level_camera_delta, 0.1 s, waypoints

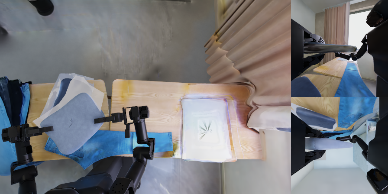R -285 907 -36, -99 1 -16, -1 -100 0, 36. L -532 908 -77, 99 0 16, 0 100 0, 36. Camera 1196, 0 99 12, 100 0 0

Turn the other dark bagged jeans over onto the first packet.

R498500500499500500464 L501499500499500500544
